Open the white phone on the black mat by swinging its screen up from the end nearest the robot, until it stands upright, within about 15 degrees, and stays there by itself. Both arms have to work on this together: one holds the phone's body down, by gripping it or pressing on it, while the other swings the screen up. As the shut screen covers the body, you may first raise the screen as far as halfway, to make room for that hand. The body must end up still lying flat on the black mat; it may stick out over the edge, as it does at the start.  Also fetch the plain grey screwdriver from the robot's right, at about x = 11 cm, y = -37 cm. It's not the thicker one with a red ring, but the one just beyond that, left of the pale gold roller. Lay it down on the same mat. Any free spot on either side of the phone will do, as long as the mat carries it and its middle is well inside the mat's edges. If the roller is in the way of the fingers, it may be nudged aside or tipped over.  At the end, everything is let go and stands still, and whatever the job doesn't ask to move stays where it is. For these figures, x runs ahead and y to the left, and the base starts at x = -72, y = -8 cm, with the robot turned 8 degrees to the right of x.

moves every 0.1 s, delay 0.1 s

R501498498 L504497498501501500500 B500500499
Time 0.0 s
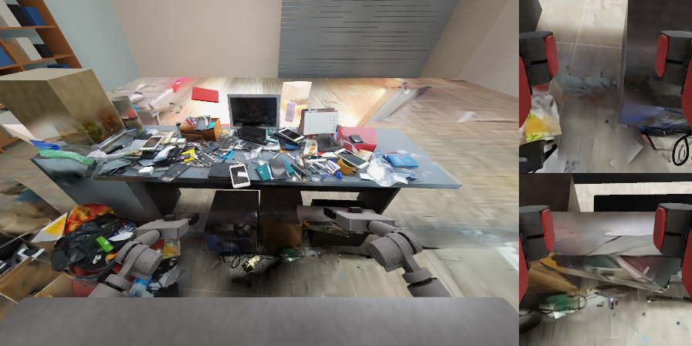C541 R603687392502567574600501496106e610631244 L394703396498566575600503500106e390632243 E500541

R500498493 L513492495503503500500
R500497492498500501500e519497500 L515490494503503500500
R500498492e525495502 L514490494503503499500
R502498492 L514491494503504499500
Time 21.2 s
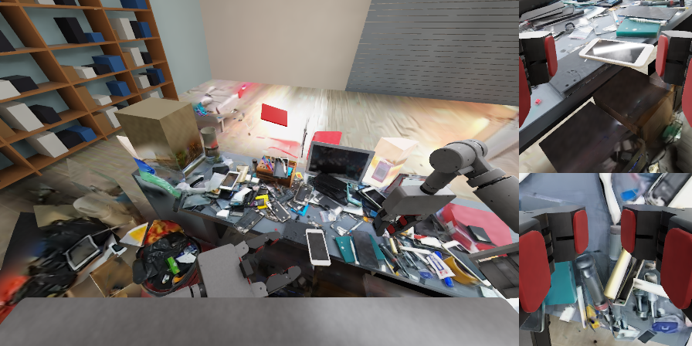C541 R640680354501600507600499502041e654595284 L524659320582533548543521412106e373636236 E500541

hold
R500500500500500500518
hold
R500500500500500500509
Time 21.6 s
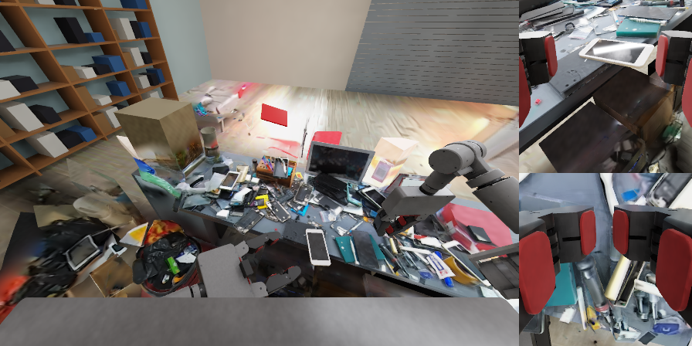C541 R639681354501600507600499502028e654595284 L524659320582533548543521412106e373636236 E500541

R500500500500500500506
hold
R500500500500500500516
hold
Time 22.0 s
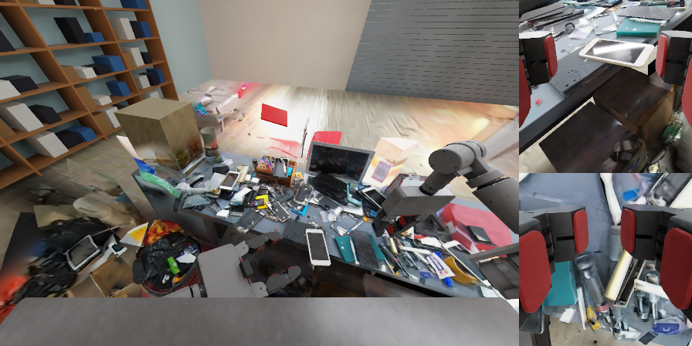C541 R639681354501600507600499502041e654595284 L524659320582533548543521412106e373636236 E500541

hold
R500500500500500500519
hold
R500499500500500500511
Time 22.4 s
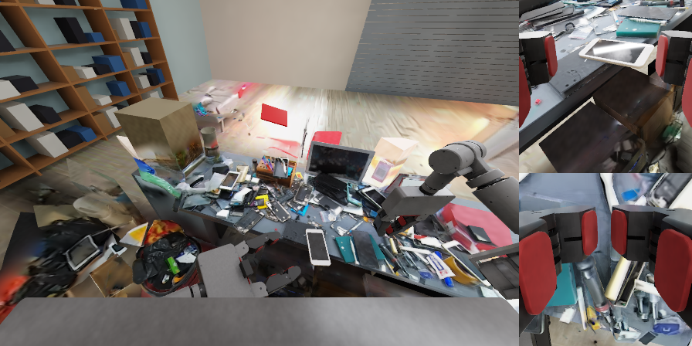C541 R639681354501600507600499502033e654595284 L524659320582533548543521412106e373636236 E500541

hold
hold
R500500500500500500515
hold
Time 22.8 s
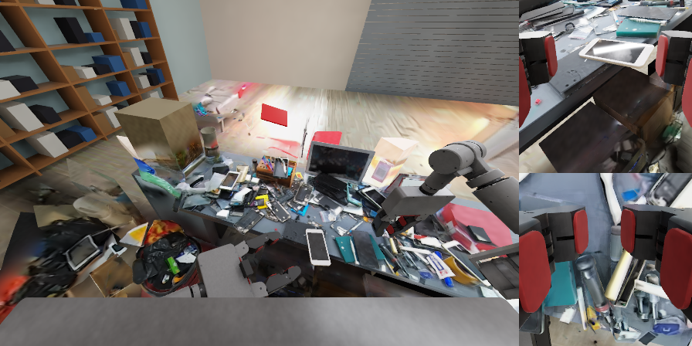C541 R639681354501600507600499502042e654595284 L524659320582533548543521412106e373636236 E500541

hold
R500500500500500500521
hold
R500499500500500500510
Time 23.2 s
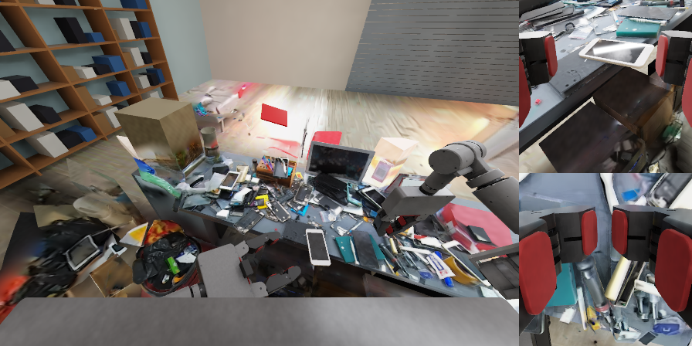C541 R639681354501600507600499502034e654595284 L524659320582533548543521412106e373636236 E500541

hold
hold
R500500500500500500517
hold
